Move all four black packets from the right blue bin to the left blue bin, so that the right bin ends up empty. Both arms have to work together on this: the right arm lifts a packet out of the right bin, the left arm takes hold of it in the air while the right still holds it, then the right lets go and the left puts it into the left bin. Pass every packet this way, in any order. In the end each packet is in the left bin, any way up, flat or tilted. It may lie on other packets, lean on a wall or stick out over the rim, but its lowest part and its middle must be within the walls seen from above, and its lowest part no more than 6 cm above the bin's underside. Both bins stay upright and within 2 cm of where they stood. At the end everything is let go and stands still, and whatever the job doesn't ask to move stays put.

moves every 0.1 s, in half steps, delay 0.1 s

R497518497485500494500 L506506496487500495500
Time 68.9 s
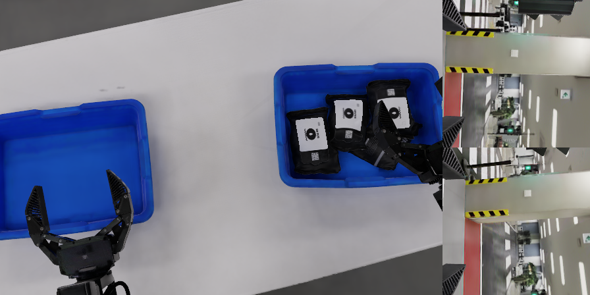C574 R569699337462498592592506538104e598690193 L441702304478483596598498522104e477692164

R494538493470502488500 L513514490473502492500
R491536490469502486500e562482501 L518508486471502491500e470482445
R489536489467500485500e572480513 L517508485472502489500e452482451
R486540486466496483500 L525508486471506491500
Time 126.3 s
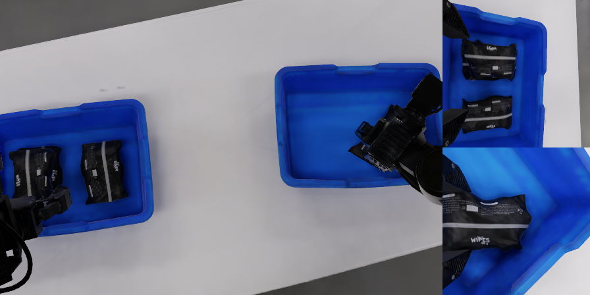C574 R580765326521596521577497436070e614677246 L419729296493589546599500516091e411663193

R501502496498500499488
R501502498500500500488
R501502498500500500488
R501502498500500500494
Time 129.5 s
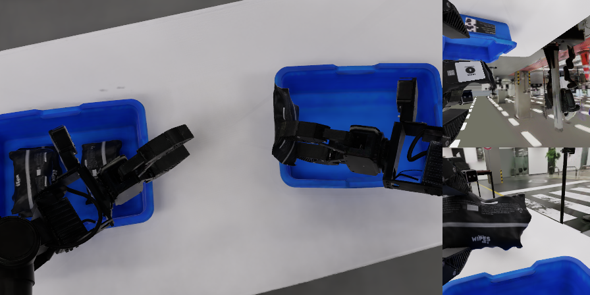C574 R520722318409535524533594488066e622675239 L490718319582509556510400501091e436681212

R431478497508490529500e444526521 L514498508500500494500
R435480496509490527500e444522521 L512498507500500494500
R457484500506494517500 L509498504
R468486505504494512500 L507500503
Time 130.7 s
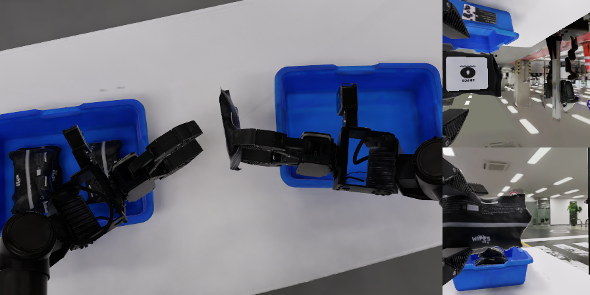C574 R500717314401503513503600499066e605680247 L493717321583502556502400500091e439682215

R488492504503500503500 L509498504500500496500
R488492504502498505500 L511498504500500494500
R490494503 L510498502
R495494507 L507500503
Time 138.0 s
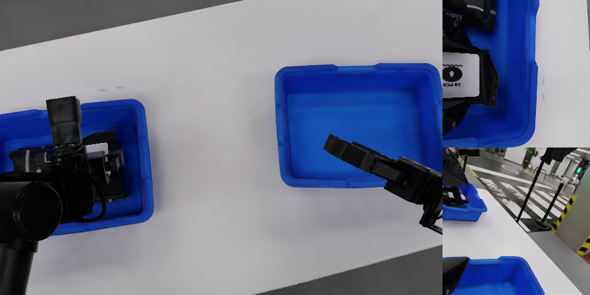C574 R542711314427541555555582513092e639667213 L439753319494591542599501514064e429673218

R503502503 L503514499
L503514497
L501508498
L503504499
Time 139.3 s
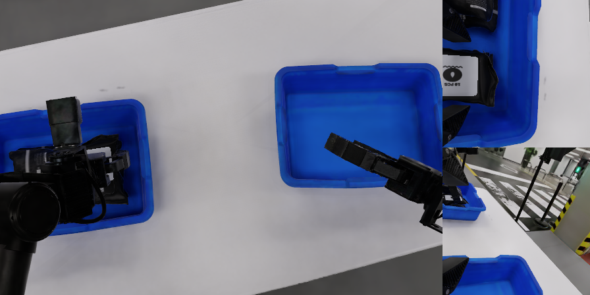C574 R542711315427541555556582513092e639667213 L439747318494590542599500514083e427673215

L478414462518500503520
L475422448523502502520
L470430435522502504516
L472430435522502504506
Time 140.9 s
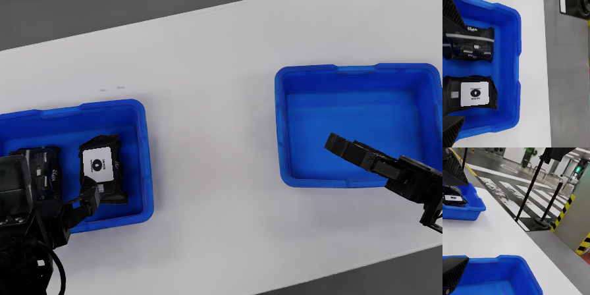C574 R542711315427541555556582513092e639667213 L431720300492577564599500513104e412666184

hold
hold
hold
hold
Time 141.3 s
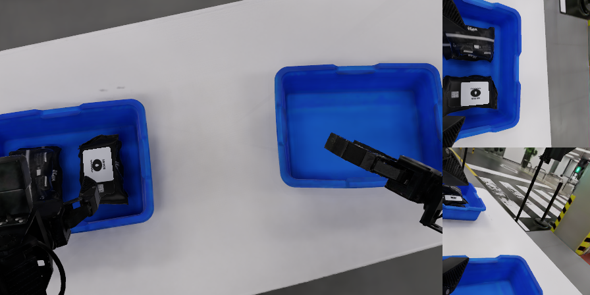C574 R542711315427541555556582513092e639667213 L431720300492577564599500513104e412666184

done
